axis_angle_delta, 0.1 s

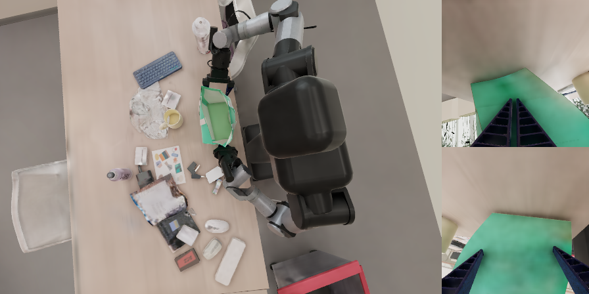R 205 -337 72, 27 60 -75, -96 15 -22, 100. L 225 -84 56, 12 -65 -75, 97 -10 24, 9. Camera 253 41 1094, -2 -10 -100, -98 18 0

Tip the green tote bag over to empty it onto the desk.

right position: -0.8 -0.8 0.9; rotation: 0.98 0.00 0.21 1.3; gripper: 9.9
left position: -0.8 1.2 1.2; rotation: -0.92 0.18 -0.35 1.6; gripper: 1.1
